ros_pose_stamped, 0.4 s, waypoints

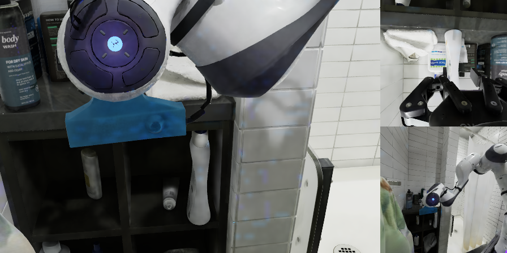R 550 404 404, 93 -11 -34, 12 99 0, 52. Camera -39 474 599, 84 -28 -47, -31 -95 0
pose: {position: {x: 0.5503, y: 0.4039, z: 0.4045}, orientation: {x: 0.048, y: 0.817, z: -0.034, w: 0.574}}
gripper: {position: 0.0523}

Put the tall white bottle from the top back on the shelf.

pose: {position: {x: 0.6325, y: 0.3937, z: 0.3986}, orientation: {x: 0.070, y: 0.818, z: -0.051, w: 0.569}}
gripper: {position: 0.0522}
